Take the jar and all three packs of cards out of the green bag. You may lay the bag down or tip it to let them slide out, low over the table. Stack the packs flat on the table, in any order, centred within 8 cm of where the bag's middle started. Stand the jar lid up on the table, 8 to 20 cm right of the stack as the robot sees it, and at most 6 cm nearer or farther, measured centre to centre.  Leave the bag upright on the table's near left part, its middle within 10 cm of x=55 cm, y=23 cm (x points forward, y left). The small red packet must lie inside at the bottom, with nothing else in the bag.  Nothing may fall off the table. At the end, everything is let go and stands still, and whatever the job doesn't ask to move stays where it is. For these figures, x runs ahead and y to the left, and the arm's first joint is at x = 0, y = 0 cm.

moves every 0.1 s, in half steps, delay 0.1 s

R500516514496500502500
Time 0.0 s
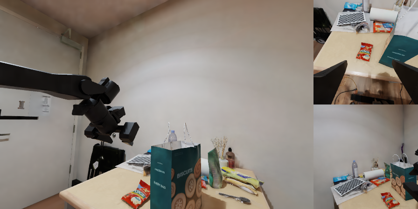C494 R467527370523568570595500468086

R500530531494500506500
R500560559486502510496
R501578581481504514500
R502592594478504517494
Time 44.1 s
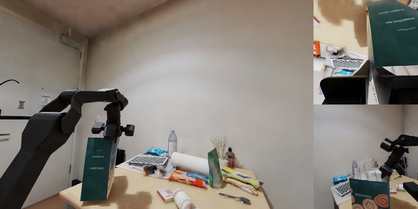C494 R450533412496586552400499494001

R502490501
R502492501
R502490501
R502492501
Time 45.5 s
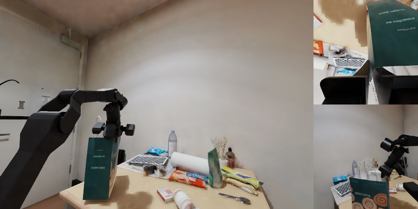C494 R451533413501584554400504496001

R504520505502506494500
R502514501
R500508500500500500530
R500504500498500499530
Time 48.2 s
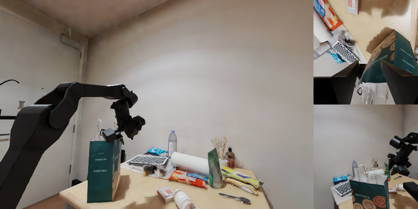C494 R471532404508582557444551435046

R562530496491434451505
R562530496490432453507
R560530495490432453500
R560526495491434454508
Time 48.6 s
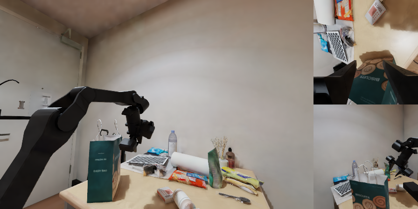C494 R481538403507583555490556418053

R560528495491434454505
R562528496490432453508
R560528498488432455500
R562526496490432456508
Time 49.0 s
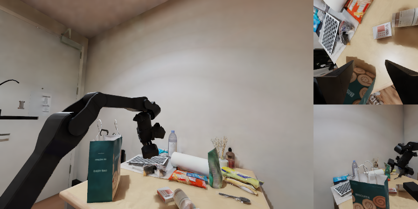C494 R493544402506584553545545423063

R560526495491432454500
R560528495488432455508
R562528496488430455500
R562532496490430456507
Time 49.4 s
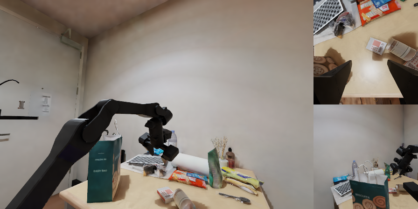C494 R507551400505586550589518459073

R562540496490430456500
R560554498488430455508
R560562498490430456505
R559574497489432458508
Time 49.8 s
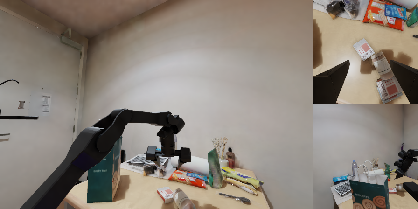C494 R518561399506587548600493500081

R557578496490434460500
R542558498492452471500
R526536500496470481500
R512512500498486492500
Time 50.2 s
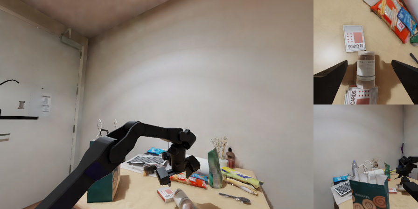C494 R527574398507588547590474536086

R504502500499494497500
hold
hold
hold
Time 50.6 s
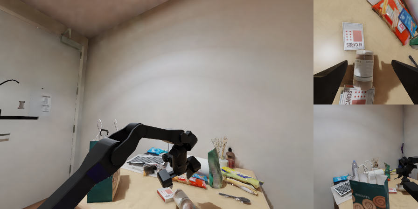C494 R528574398507588546589474538086

hold
R500508504499500497500
R500516507
R501536513496502495500
R504550517493504496500
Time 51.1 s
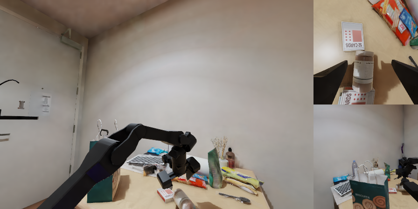C494 R528577399508588546588472538086

R504554517493504496500
R505552515495502497500
R505544515499500497495
R506540513501500498495
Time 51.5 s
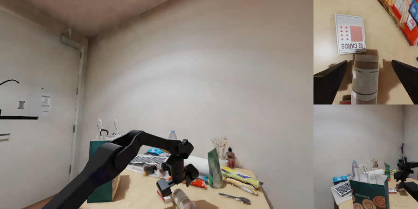C494 R528587402512590543588471537082

R502528508500500500495
R501518506
R501508503499500502495
R500502500500500500495
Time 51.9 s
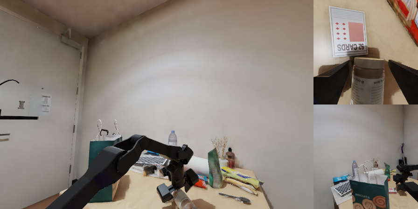C494 R529591404511590543588471538076

R501500498500500500495
R501502498500500500495
R500500500500500500495
R498502499498500499495
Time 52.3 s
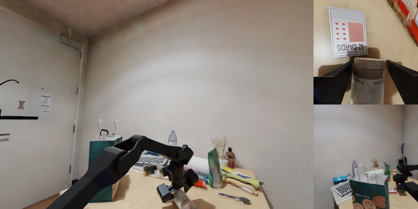C494 R529591404511590543588471537061

R500500500500500500495
R501500498500500500495
R500500500500500500495
R499500502500500500495
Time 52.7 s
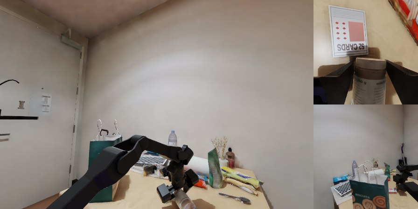C494 R529592403511590543588471537056

R500500500500500500495
R500500500500500500508
hold
hold
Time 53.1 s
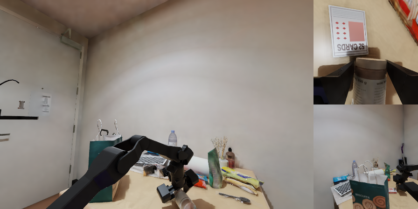C494 R529592403511590543588471537055

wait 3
R502488497
R504478493
R504464486
R507456481
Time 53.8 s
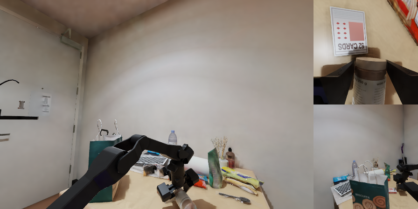C494 R529589402511590542588472537055

R510456473
R512460470
R508472477
R505482484
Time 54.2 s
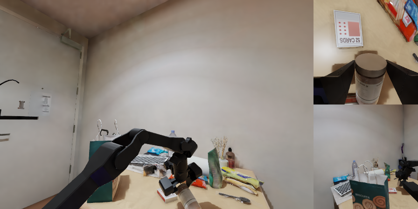C494 R531581397511590543588471537055

R503492492
R501494498
R500496500
R499496502
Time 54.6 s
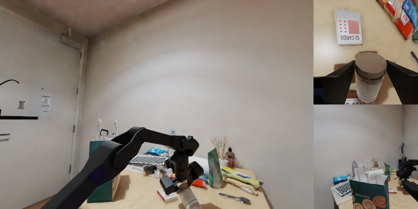C494 R531580396511590543588472537055

hold
hold
R500492500502500497490
R500486500
R501472498503502495490
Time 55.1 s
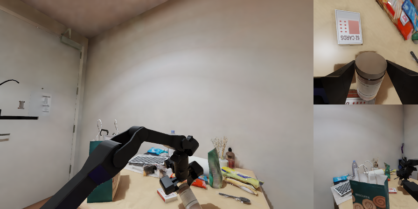C494 R531578396512589543588470537053

R503460499506502494460
R518434490519524493460
R534412479533546493460
R545438474544558495490
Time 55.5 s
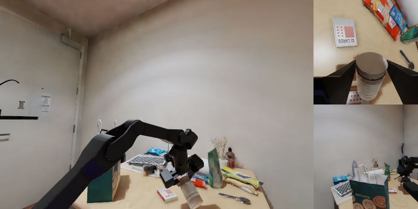C494 R534567395523583551591463519052

R549472474549560493490
R548498473554556497490
R548498473559554497490
R549494472565550499490
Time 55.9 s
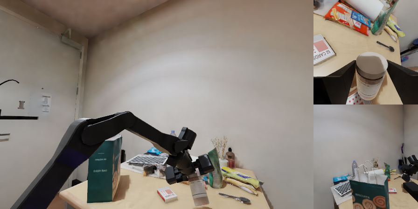C494 R544565390549561562587462469052

R549494472568546498490
R549522472569540499490
R548548473569536499490
R531552482545522500490
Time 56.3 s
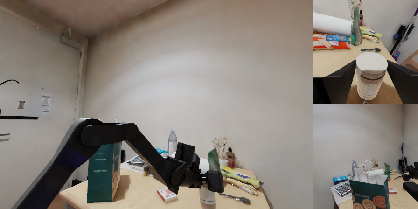C494 R555571384571529564569488428052

R513538491522510500490
R502518501508502498490
R502512501
R499506502500500500535
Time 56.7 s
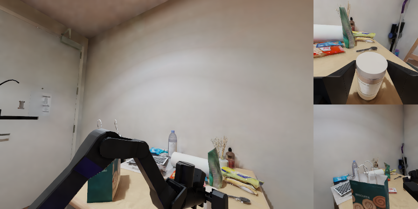C494 R556575384574524563567492426053

R500498500500500500535
R499500502500500500533
R499502502500500500512
hold
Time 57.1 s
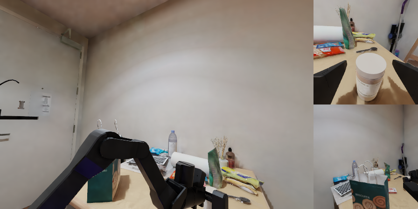C494 R556574384574523564567492426087

hold
hold
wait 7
R494490494
R487480487499500502500
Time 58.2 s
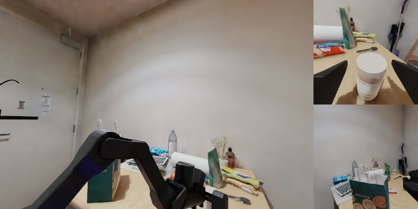C494 R555574384574524564567492426086

R471466482494498506500
R458454480490496508500
R447472502475482510500
R438494527458468514500
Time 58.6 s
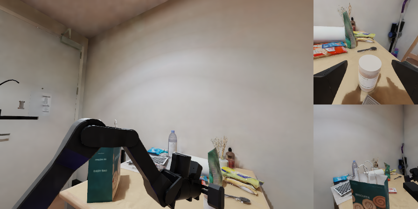C494 R548567381570532564570490429086

R427516555444450517500
R422526571439440518500
R419522576443432518500
R418518573448430522500
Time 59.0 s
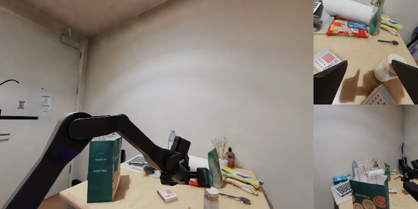C494 R531571395531569566595481476086

R420528570457430523500
R425540566463434524500
R443552552475450517500
R460552536484464514500
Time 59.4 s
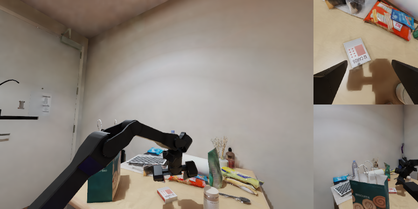C494 R519577405496584555598493517086

R482532517493482507500
R495510504499494502500
hold
hold
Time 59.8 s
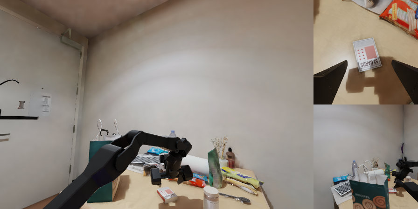C494 R517581407490584553597496524086

hold
hold
R500508504
R499518509
R498536515501502503500
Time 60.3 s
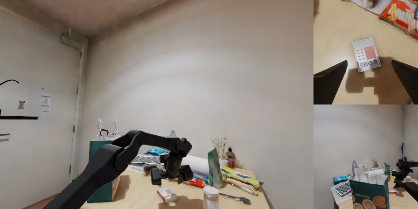C494 R517583408490584553597496524086

R497550519
R498552518
R498550518
R501534513
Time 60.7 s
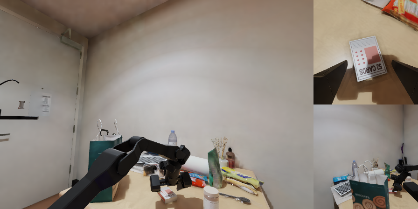C494 R516592412489584553597498523086

R499522509
R500508504500498500460
R502502501500498500460
R501502498500500500460
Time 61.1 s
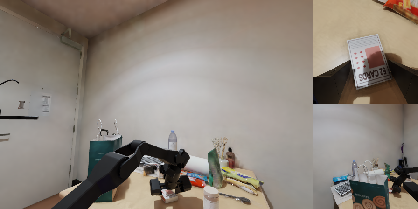C494 R516595413489584553597498524067

R498502499500500500460
R500500500500500500460
R500502500500500500460
hold
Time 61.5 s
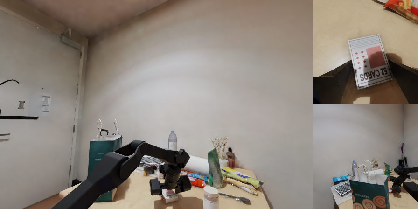C494 R516595413489584553597498524067

hold
hold
hold
R499484494
R496466491
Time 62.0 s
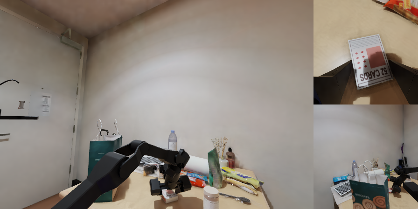C494 R516595412489584553597498524067

R495460482497514501490
R494462475494530501490
R499482468491548504490
R503494466491560504490
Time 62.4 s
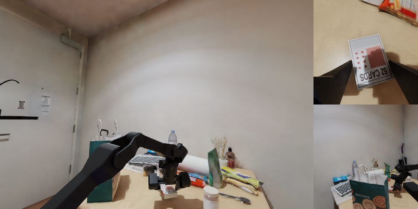C494 R515588408498587550600499506067

R502502463494566501490
R502502463497566501490
R504500464501566498490
R505498463505566496490
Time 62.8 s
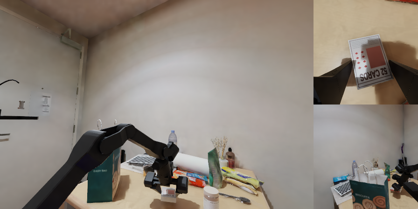C494 R515588400519589542592498461067

R504498464510562495490
R504498467513560494490
R502498478510542495490
R500498486507526497490
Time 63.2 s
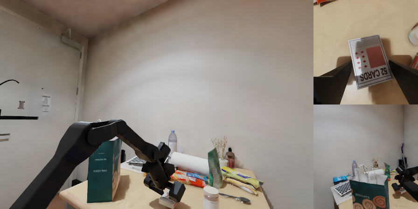C494 R515589394540585535569497428067

R502498494504512498490
hold
hold
hold
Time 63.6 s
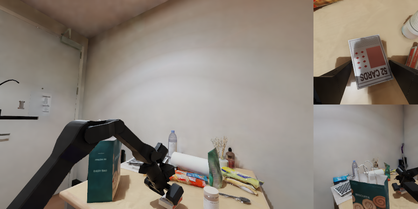C494 R515589394542584535566498425067

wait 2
R500504500
R500514500
R500526500
R500532500
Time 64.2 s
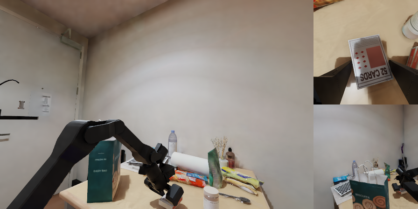C494 R516590394542584535566498425067

R500526500
R500518500
R500508500500498500520
R498504499500498500520
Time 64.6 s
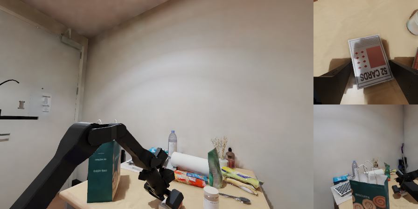C494 R515594394542584535566498425067

R498502499500500500519
hold
hold
hold
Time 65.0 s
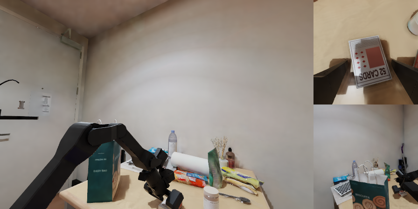C494 R515594394542584536567498425085

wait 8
R493486496
R491472492499498502500
R494454475500506504500
R505442458501516506500
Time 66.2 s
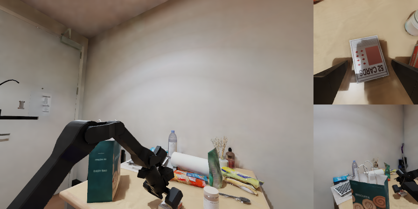C494 R514590392541584534566498425085

R532450430502536508500
R559462407501554510500
R567472403500558512500
R563476408501556510500
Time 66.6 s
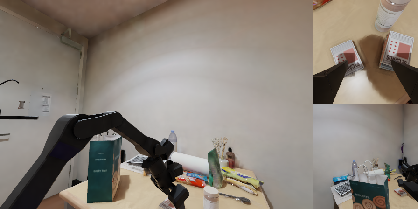C494 R524581376545587520539502408085

R545482436501540506500
R530488457500526504500
R512494481501512503500
R503498495
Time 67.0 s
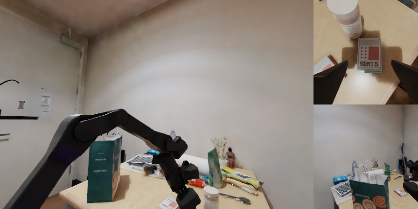C494 R530578367545589511519502402085

hold
hold
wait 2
R503508502
R506518502501498498500
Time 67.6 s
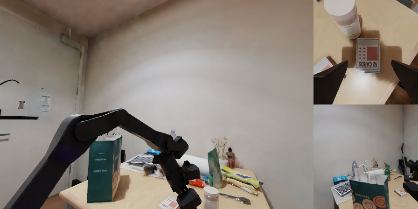C494 R531579367545588511519503402085

R512536503499496497500
R515550502
R517552504499496497500
R517550504
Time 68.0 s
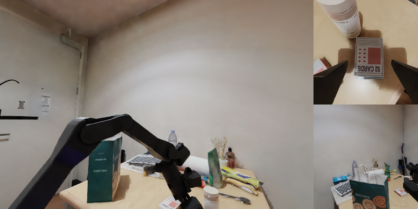C494 R533587367546588512520503402085

R515544502
R513538501
R508528503
R506520502500502500500
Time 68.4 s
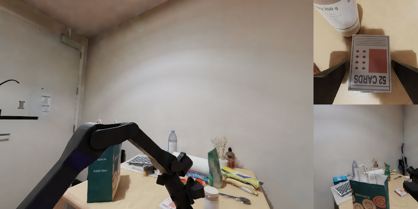C494 R535595367546588512521502402085

R503508499500502500460
R502500501500500500460
R501500503500500500460
R502498501500500500460
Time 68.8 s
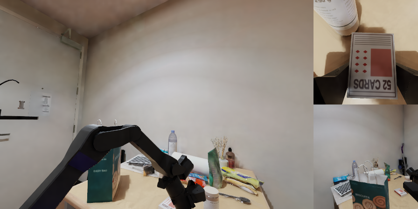C494 R536596367546588512521502402061

R500498500500500500460
R500498500500500500460
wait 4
R497486498
R493472493
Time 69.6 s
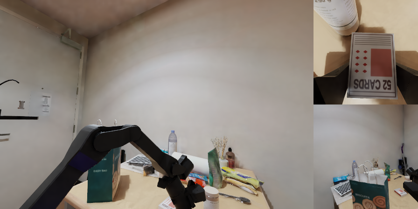C494 R535596367546588512521502402061

R478462512500484500490
R465460532499470502490
R449470572497444501490
R442480606497428501490
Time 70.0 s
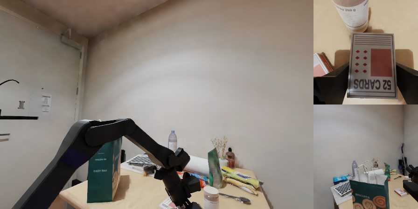C494 R528588376540589523545502411061

R442488615499422497490
R444488607502426497490
R462492575502448497490
R475494551501466498490
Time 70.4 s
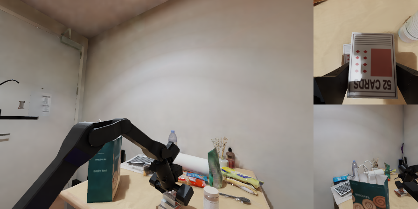C494 R519586393527588539579503438061

R488496523501486498490
R497500508
hold
hold
